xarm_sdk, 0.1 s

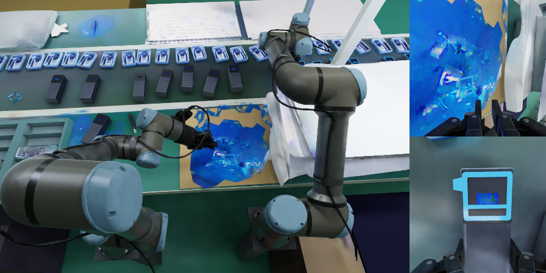R 782 -498 26, -1 0 -100, 23 -97 0, 56. L 305 -87 123, 0 -77 -64, 0 -64 77, 17. Camera -188 -28 1010, 52 -3 -86, -6 -100 0
right.set_servo_cartesian([782.0, -498.0, 26.0, -180.0, 0.5, 13.4])
right.set_gripper_position(546)
left.set_servo_cartesian([304.6, -86.7, 123.0, 129.8, -0.2, 0.0])
left.set_gripper_position(169)

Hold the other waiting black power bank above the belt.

right.set_servo_cartesian([781.3, -497.4, 25.1, -180.1, 0.4, 13.4])
right.set_gripper_position(159)
left.set_servo_cartesian([304.4, -86.8, 122.9, 129.8, -0.1, 0.1])
left.set_gripper_position(170)
